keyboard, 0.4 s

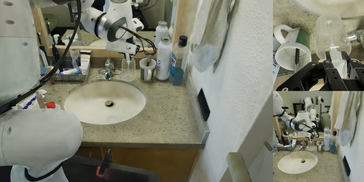R -35 550 935, 8 94 34, -96 -2 27, 24. Camera 714, 1 64 77, 100 -1 0

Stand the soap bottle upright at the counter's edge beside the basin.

> x24
